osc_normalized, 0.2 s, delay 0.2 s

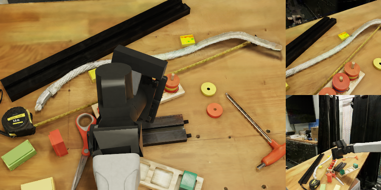R 573 42 87, 85 -21 -48, -28 -96 -7, 48. Camera 150 -1 777, 52 5 -85, 9 -100 0

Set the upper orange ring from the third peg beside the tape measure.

[0.001, 0.001, -0.002, 0.000, 0.004, -0.005, -0.31]
